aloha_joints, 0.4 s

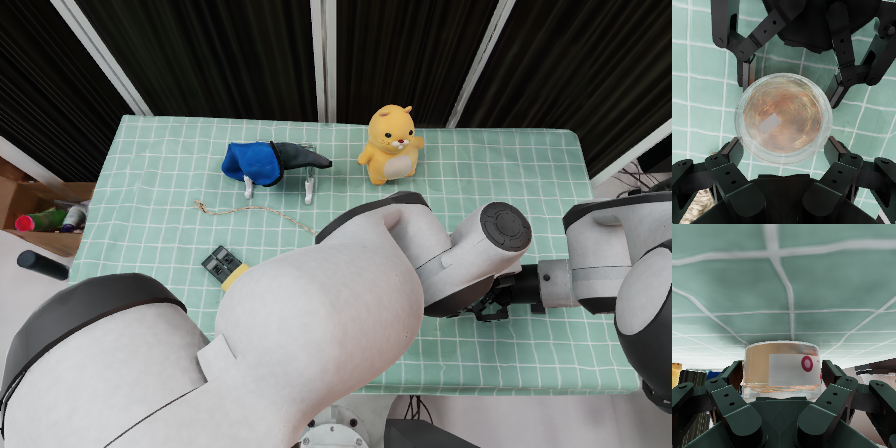R joints -12 30 -15 -137 65 107 -35, 383 -259 28, 6 87 -49, -100 6 -1, 82. L joints -40 30 -10 -116 10 143 -23, 380 -210 59, 0 3 -100, -98 -18 -1, 83. Camera 199 -15 845, 36 1 -93, 2 -100 0
[-0.706, 0.516, -0.180, -2.017, 0.178, 2.497, -0.404, 0.98, -0.212, 0.532, -0.268, -2.383, 1.135, 1.869, -0.611, 0.96]

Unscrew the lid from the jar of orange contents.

[-0.770, 0.499, -0.125, -2.047, 0.099, 2.539, -0.732, 0.65, -0.212, 0.532, -0.268, -2.383, 1.135, 1.869, -0.611, 0.71]
